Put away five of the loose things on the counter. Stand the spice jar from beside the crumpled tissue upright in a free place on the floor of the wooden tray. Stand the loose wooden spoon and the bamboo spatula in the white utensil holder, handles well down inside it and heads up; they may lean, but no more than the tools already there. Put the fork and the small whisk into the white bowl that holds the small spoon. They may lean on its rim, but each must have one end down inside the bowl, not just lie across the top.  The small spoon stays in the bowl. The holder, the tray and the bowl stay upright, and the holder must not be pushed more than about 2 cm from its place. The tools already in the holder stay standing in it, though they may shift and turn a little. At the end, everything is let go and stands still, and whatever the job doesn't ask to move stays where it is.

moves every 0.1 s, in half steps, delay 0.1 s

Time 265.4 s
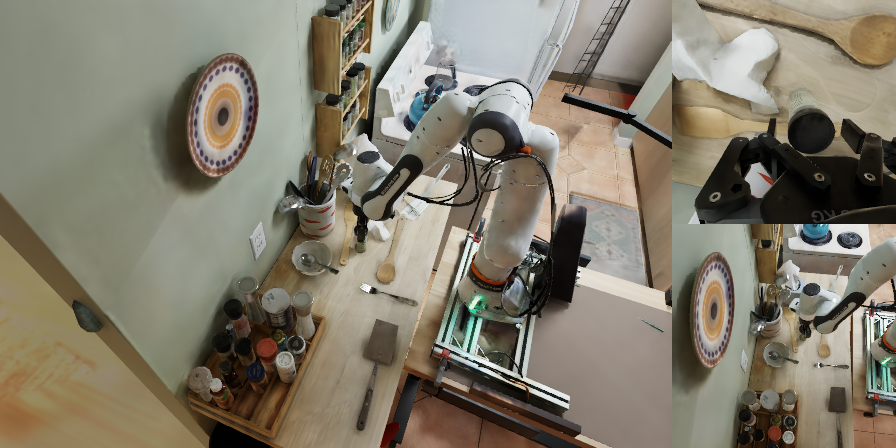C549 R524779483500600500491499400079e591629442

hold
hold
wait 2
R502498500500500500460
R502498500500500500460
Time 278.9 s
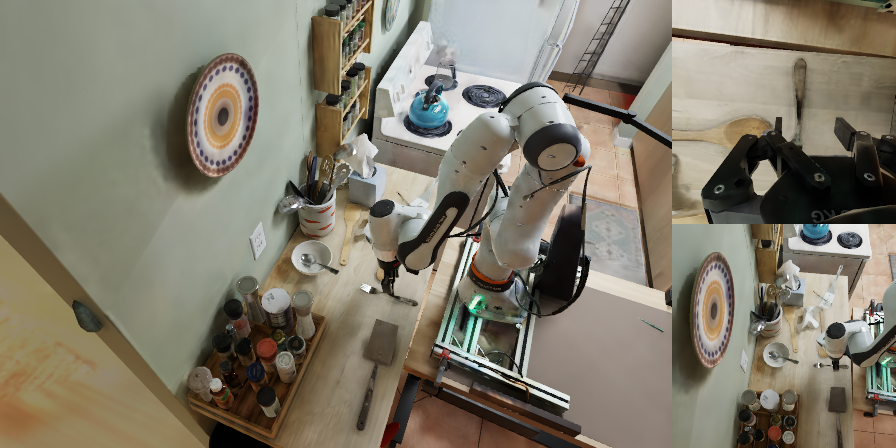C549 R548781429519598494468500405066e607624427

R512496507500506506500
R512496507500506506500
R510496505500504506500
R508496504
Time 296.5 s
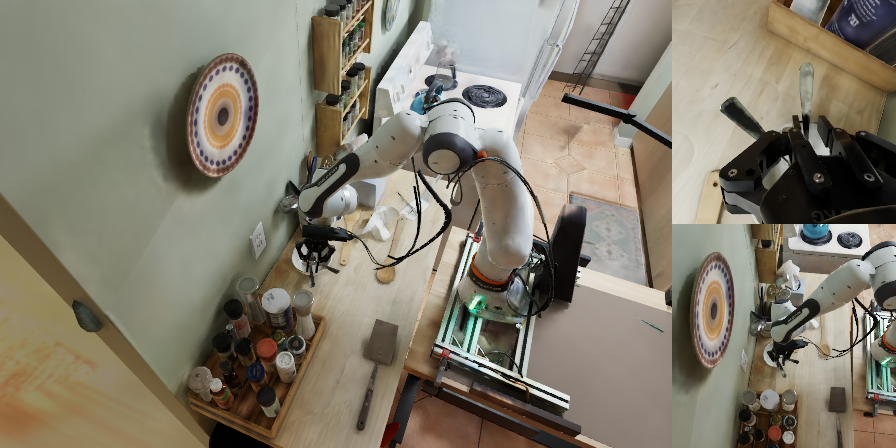C549 R480784446484586451402481499028e567644445

hold
hold
hold
hold
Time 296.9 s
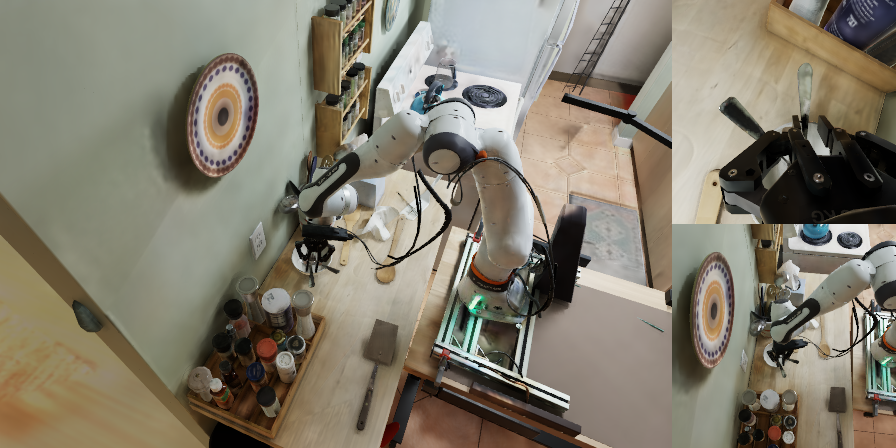C549 R480784446483586451402480499028e568643445

R506484508
R509468519
R522450537502498500500
R535436552
R568440576506492494500
R593448595510488493500
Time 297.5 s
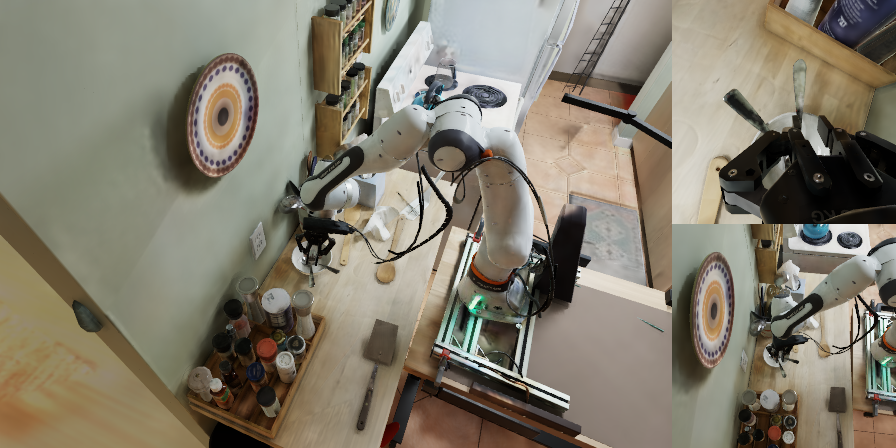C549 R482777453482586453402479499028e572640445

R620464611515486491500
R634476616516484493500
R641484618518482493500
R645486618518480493500
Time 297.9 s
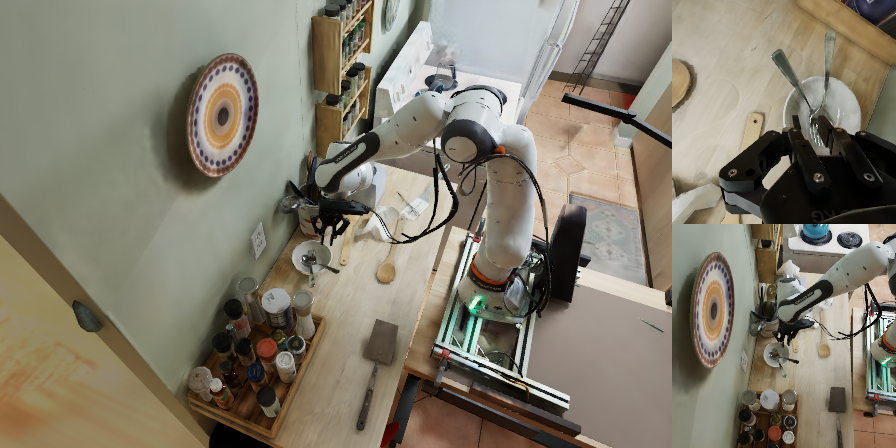C549 R498773471486591460402482492028e580635446

R643488618518480493500
R641488618518480493500
R639488618520480495500
R637490620520480495500
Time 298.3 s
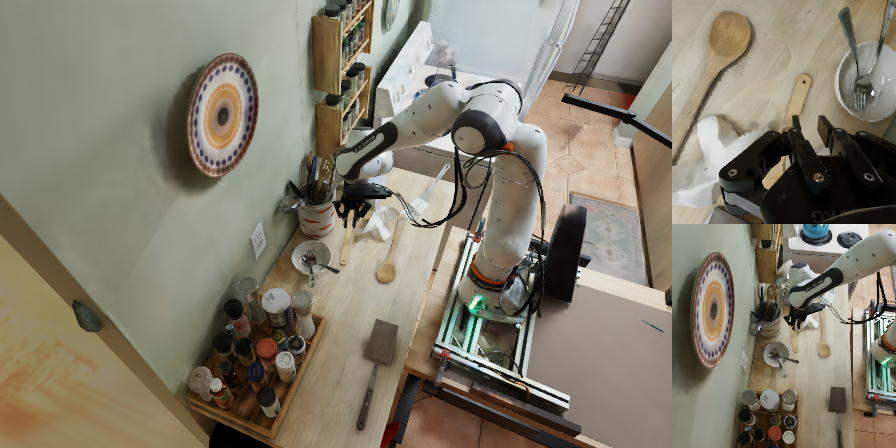C549 R518772490492594468403485482028e588632448

R633492624522480495500
R631494628524480497500
R631500628524480497500
R631506628524480497500
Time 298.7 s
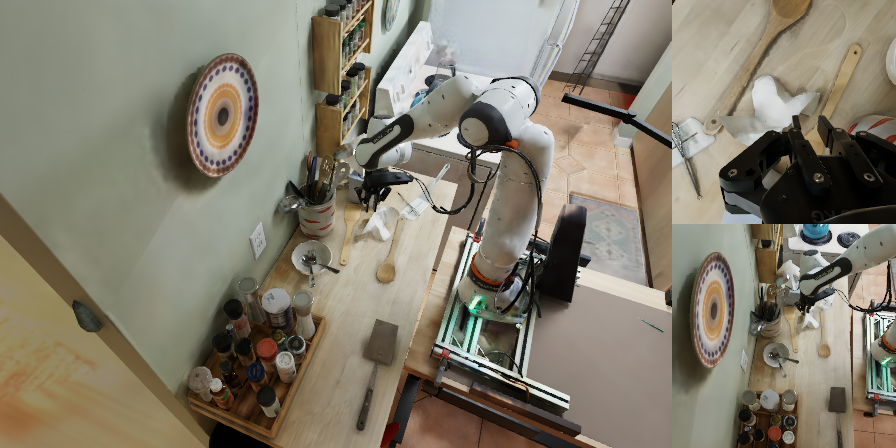C549 R537771508494597478404488473028e594630449

R631514628524480497500
R629522630526480497500
R623532633524480495500
R616544639524480495500
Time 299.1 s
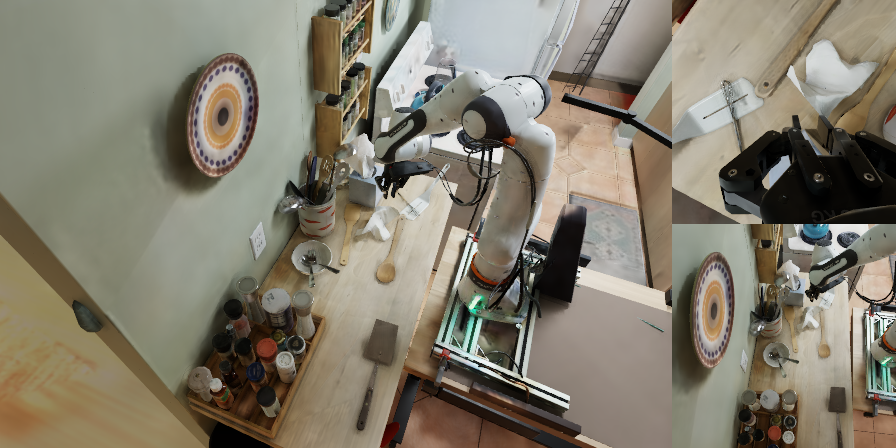C549 R556772527494599490407491465028e597630453

R594552638519484491500
R574556638517486491500
R541550623511490491500
R518544607507492490500
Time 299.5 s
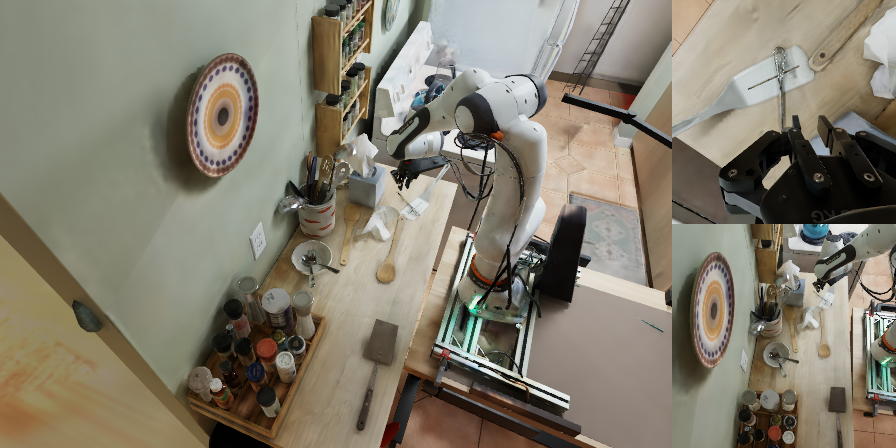C549 R570777543497600498409496460028e595633459

R504534576504494494500
R497526554502496496500
R498518536
R498514530
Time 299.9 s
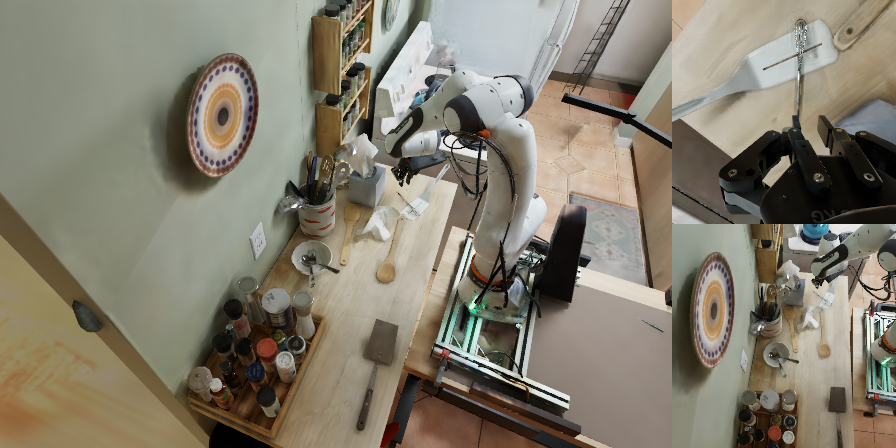C549 R570780549499600500409499459028e592637464

R499510526
R499510524
R501510520
R499510512
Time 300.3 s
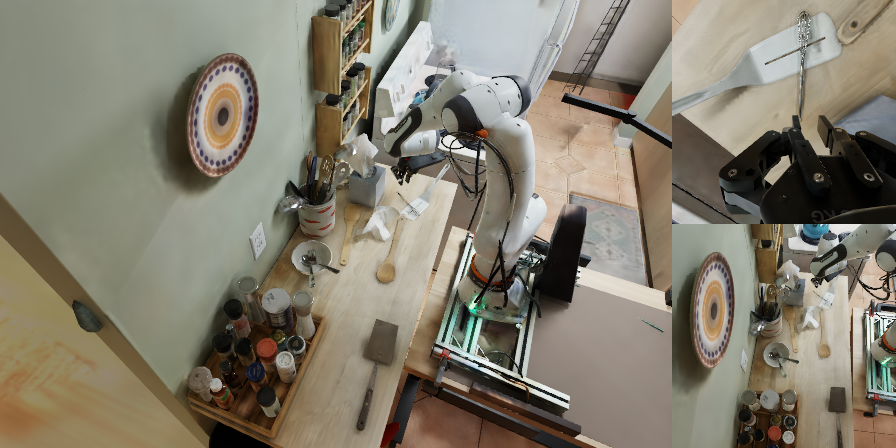C549 R570781552499600500409500458028e591638466

R500508506
hold
hold
R498496496
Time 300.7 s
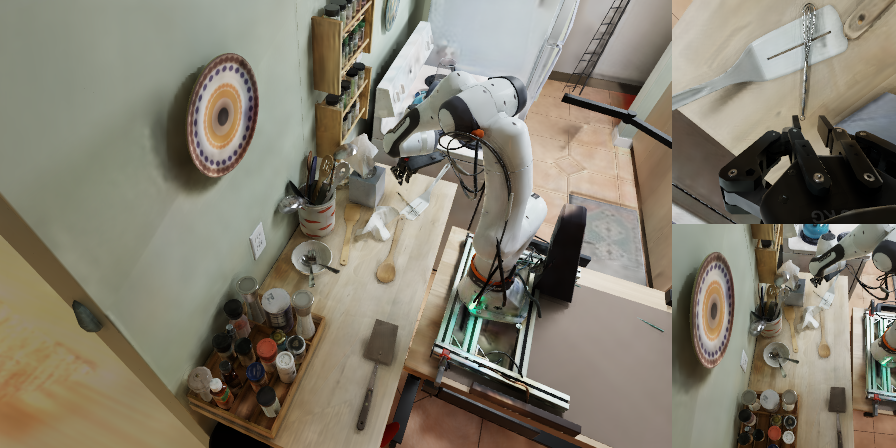C549 R570782553500600500409500458028e590639467

R500494496
R500494496
R500496496
R500496496
R500496496
R500496496
R500496496
R494516494
R490538491
R490566491
R496592496
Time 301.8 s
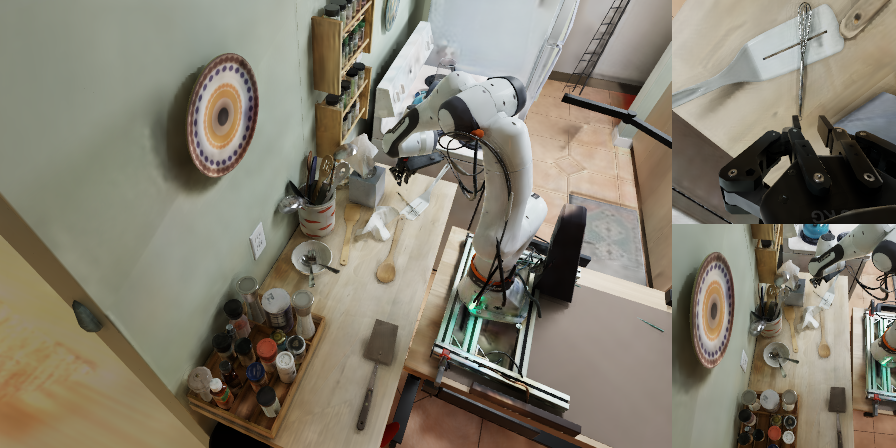C549 R568784551498600499409498458028e589640469

R502590504
R505580510
R503560516504498496500
R501542518506498498500
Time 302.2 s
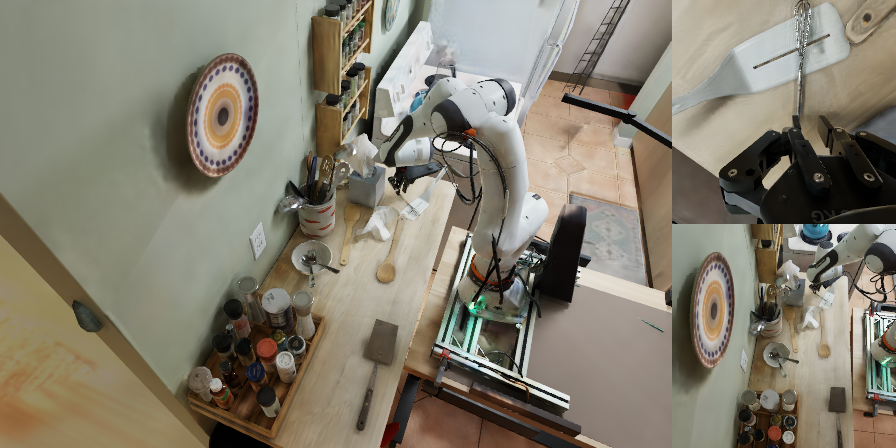C549 R569794550499600497409498458028e586644473

R499532518506498498500
R499526516
R499522516
R501518516
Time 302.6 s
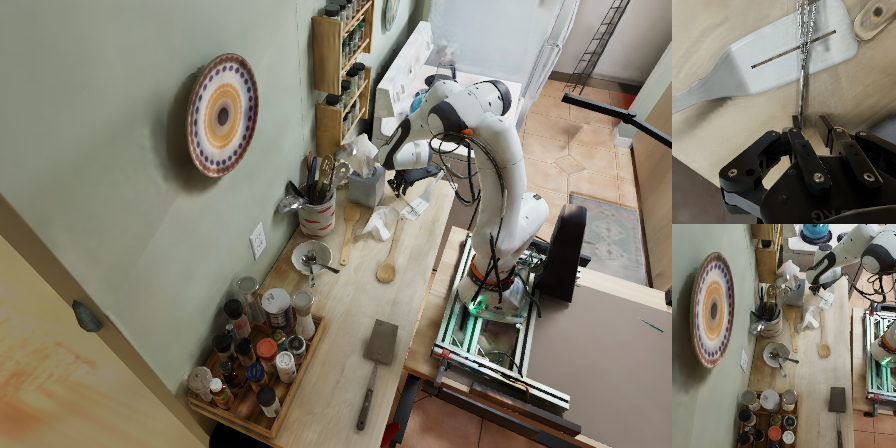C549 R568797550499600498409498458028e585646474

R501516516
R501516514
R501516514
R501516512
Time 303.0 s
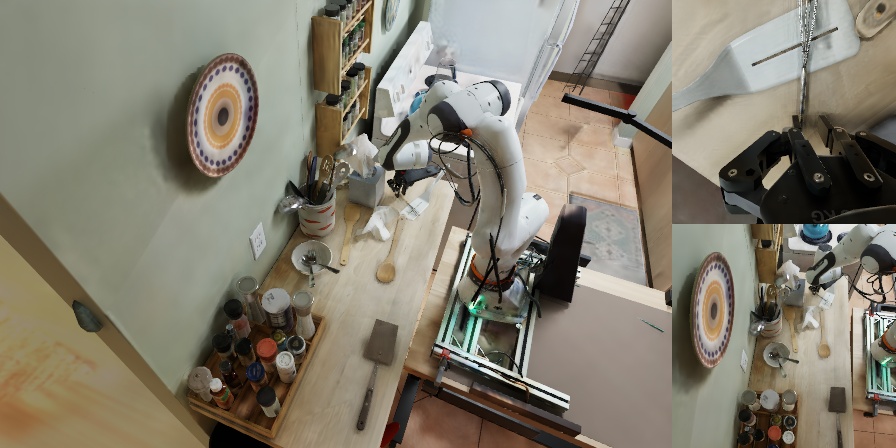C549 R568797551499600499410499457028e585647475

R502512508
R500506506
hold
hold
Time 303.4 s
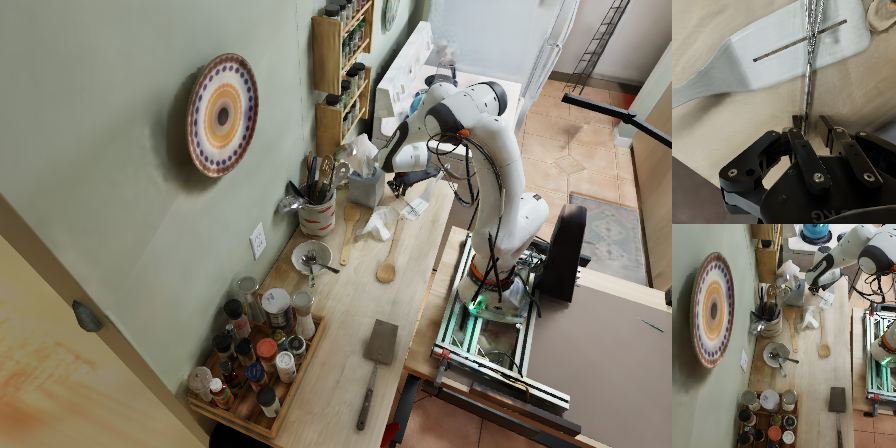C549 R569799552500600500410500457028e584648476

R500496498
R500496498
R500496496
R500496496
R500496496
R500496496
R500496496
R500496496
R502498498
R506500498
R506500498
R504500498
hold
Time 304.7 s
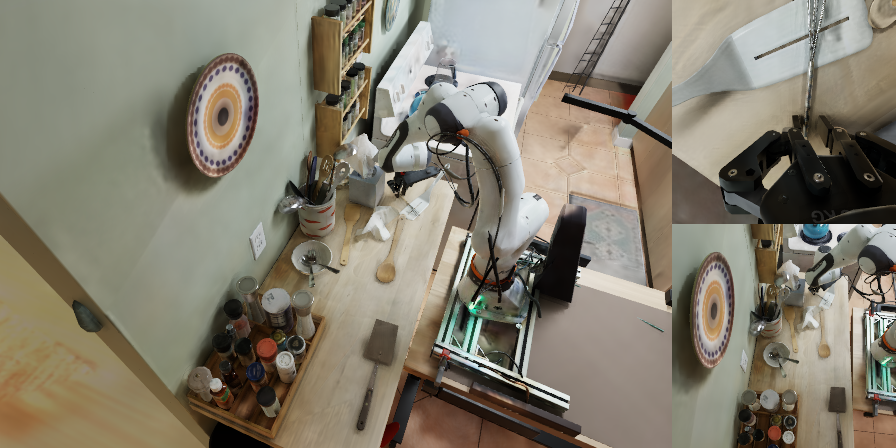C549 R569799553500600500410500457028e584648476

hold
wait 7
R502500498500500500472
R500500498500500500472
R500498498500500500475
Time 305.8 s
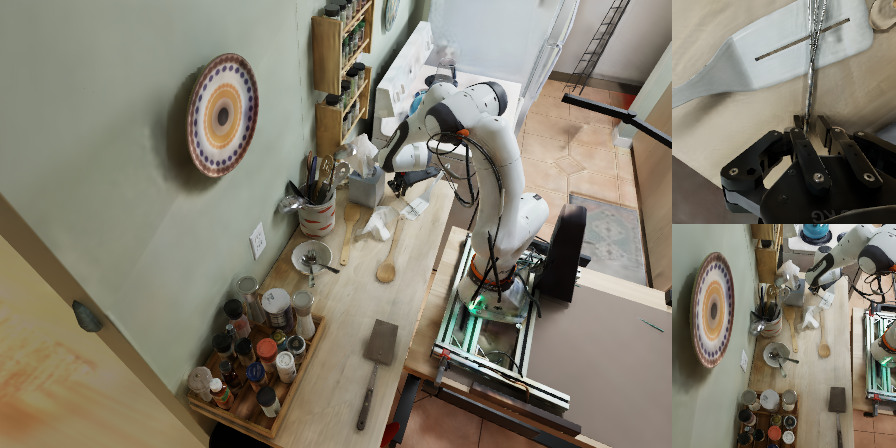C549 R569799552500600500410500457015e584648476

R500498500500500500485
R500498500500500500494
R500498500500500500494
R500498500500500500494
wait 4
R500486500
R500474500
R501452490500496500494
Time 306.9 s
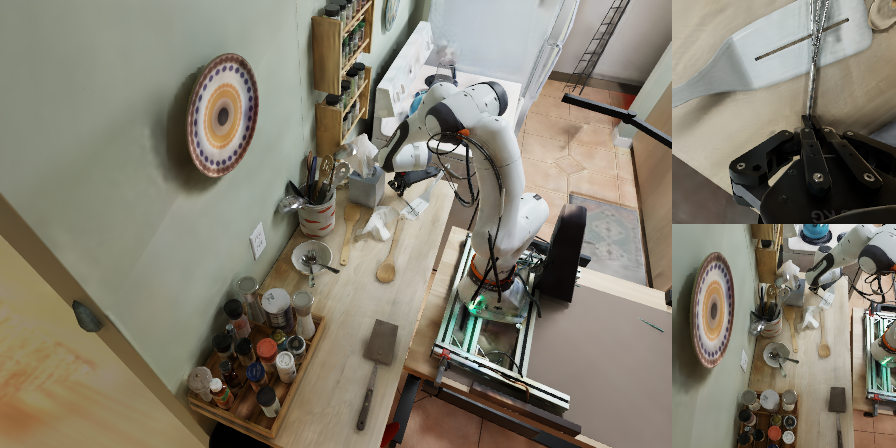C549 R569798553499600501410500457006e585647475

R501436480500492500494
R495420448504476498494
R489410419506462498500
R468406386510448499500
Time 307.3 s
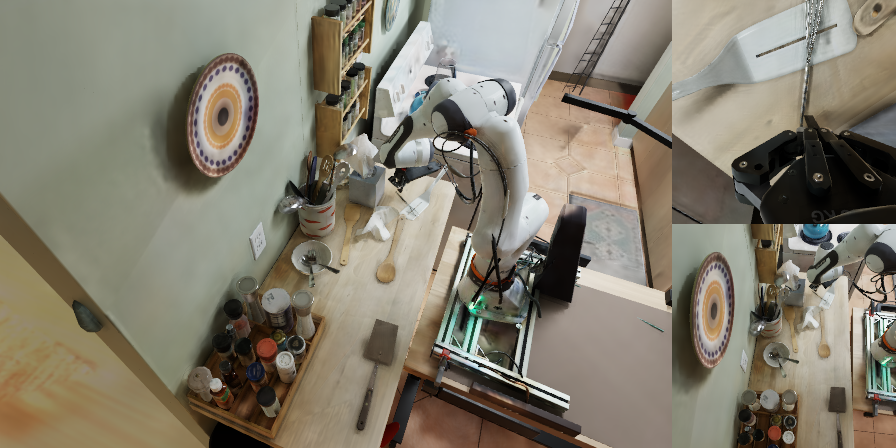C549 R567789549498600503414500450000e589641469

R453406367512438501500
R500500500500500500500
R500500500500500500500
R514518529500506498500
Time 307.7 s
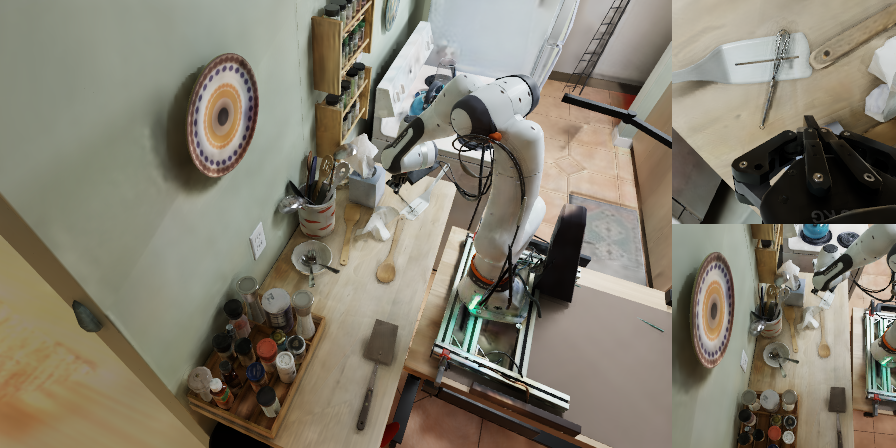C549 R562780538495600505422499437000e594633459

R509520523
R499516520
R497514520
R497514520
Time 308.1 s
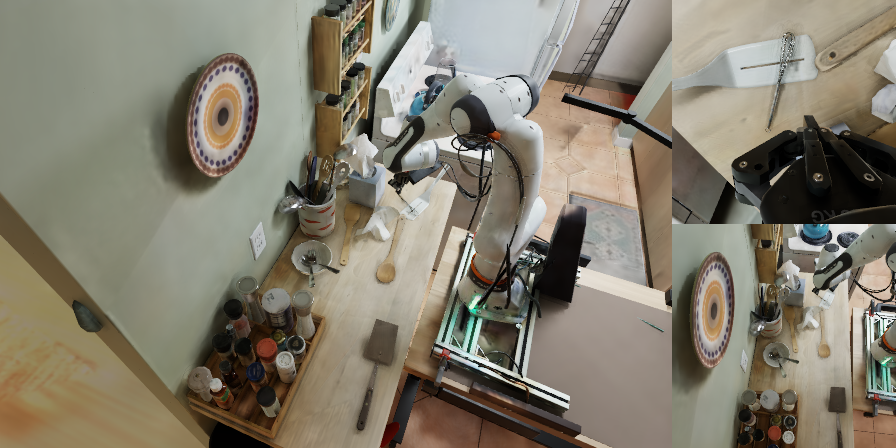C549 R563781538496600504422500437000e593634460

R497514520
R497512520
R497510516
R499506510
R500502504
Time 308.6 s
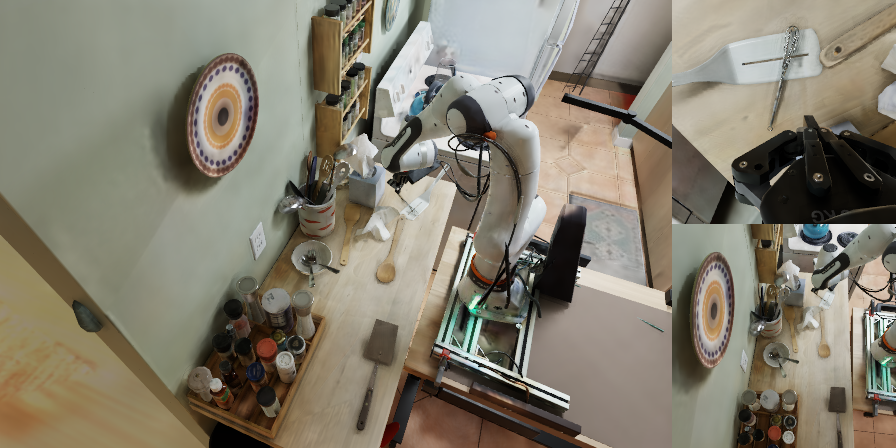C549 R563783541497600505422501437000e592635461

hold
R498496498
R500496498
R500496496
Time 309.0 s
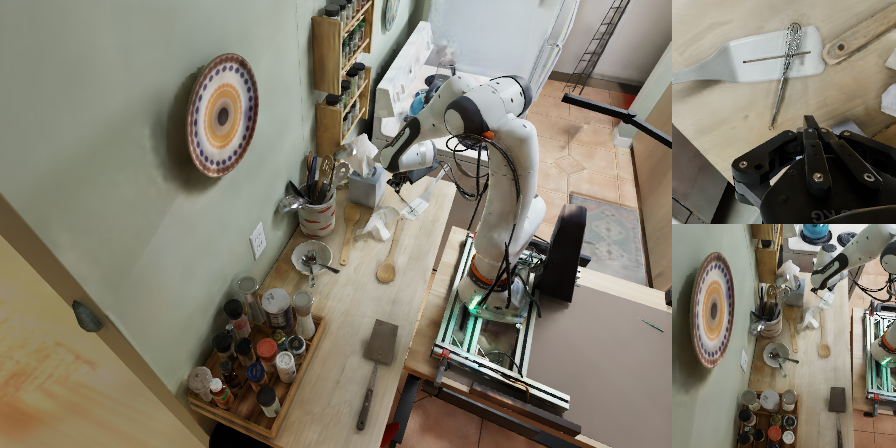C549 R563783541497600505422501437000e591636462

R500496496
R500496496
R506498502498506500528
R511502511498510498528
R526512528494520498525
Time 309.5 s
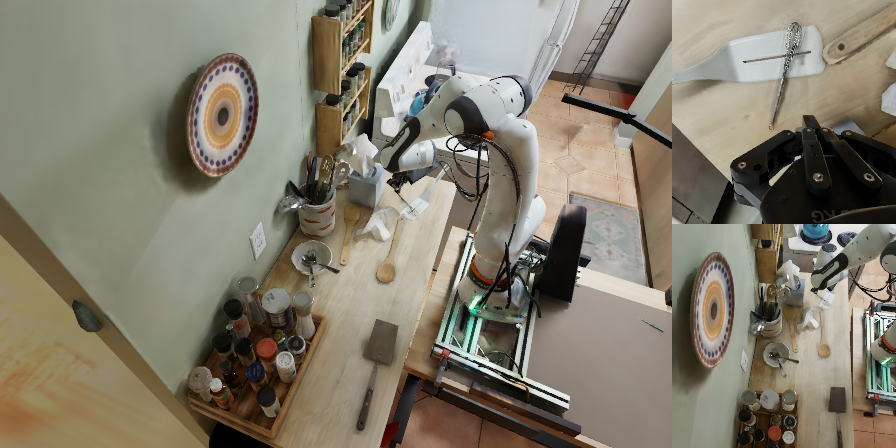C549 R563783541497600505422501438012e591636462

R536522544492532496516
R537544550488536493506
R533560552488536493500
R520578539488528493500
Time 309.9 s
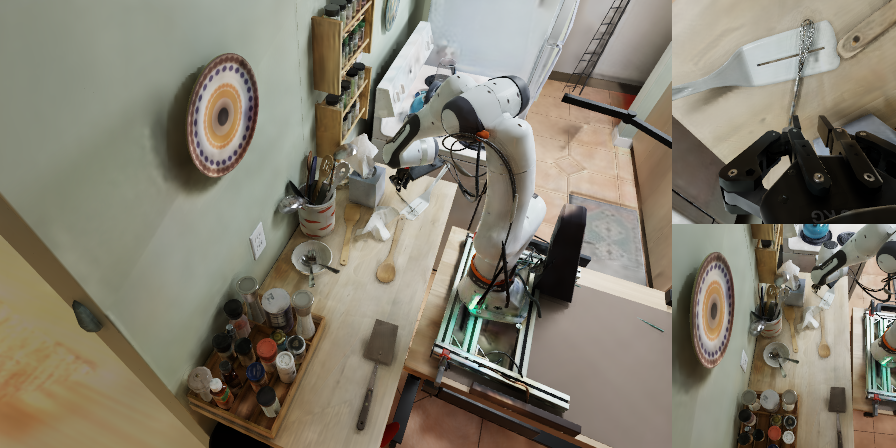C549 R569786548499600504414501449028e589639466

R511588525490520495500
R501584512492512496500
R494574506494508498500
R492554508496506500500
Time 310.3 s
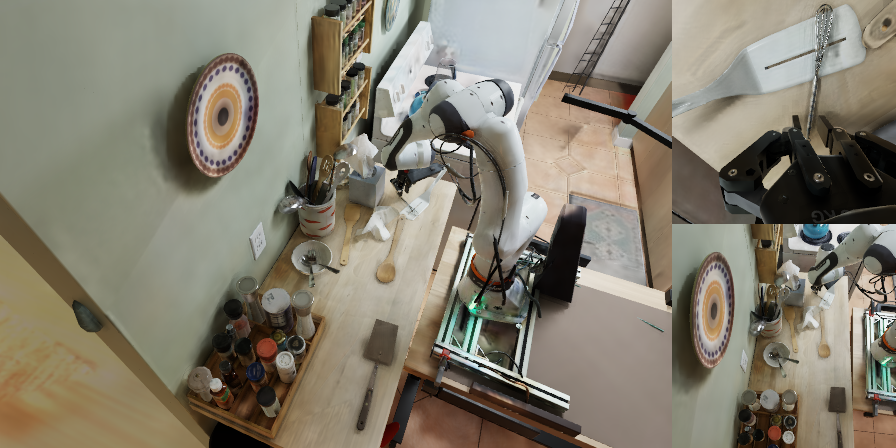C549 R571796550502600500411502454028e585645473

R492540508498506502500
R494530508498506502500
R494524506
R496526504
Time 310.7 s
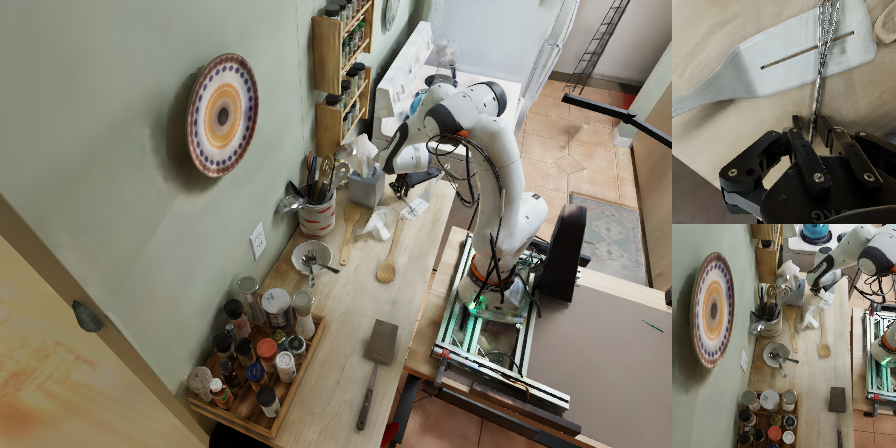C549 R571800551502600500411502455028e583648475

R496528502
R496528502
R496528500
R496528500
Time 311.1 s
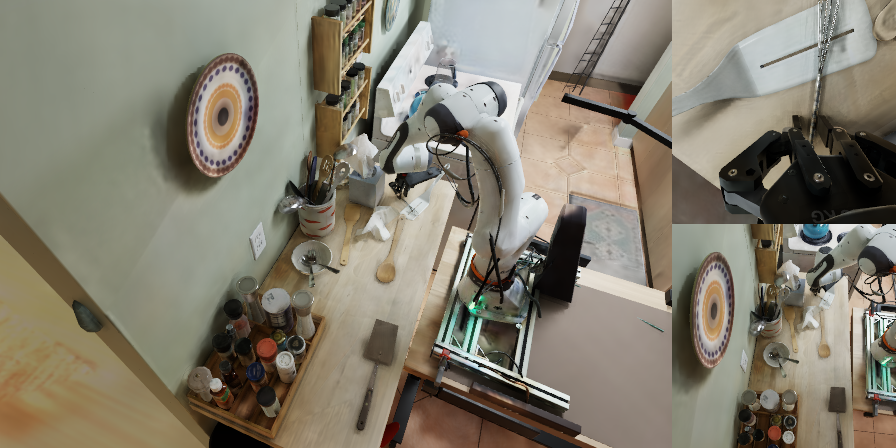C549 R571800551501600500411501455028e584648475

R496528500
R496528500
R498528500
R498528498
R498528498
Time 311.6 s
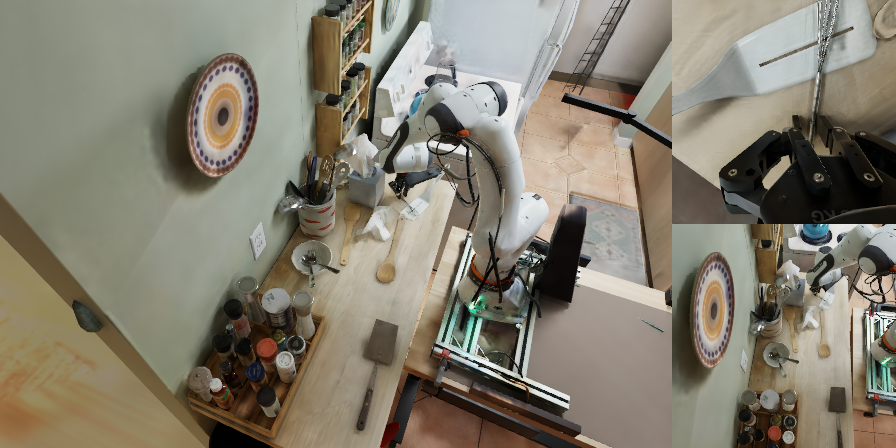C549 R570800551501600500410500456028e584648476

R498528496
R498528496
R498528496
R498528496
R498528496
R498514496
R498500496
R498496492
R499490488
R499492482498502500500
R497492474
R497492474
R497492474
R499492474
R499492474
R497492474
R499492474
R499492476
R499492480
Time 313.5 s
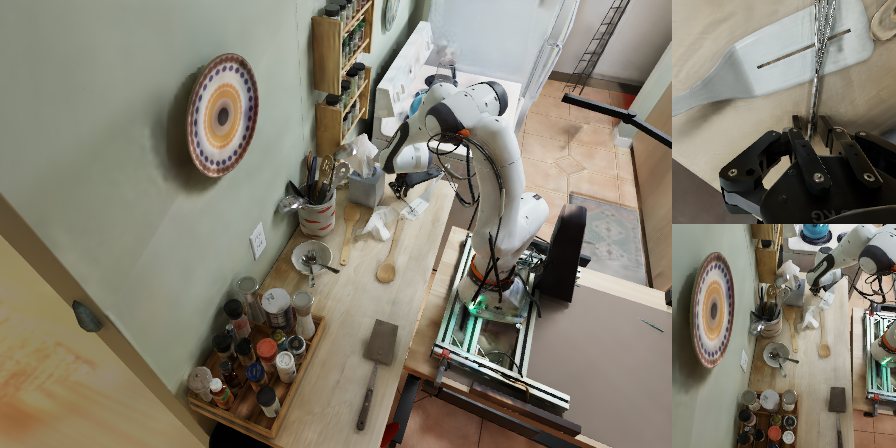C549 R570800549500600499410500456028e584648475

R501492490
R502492498
R502492504
R502492508
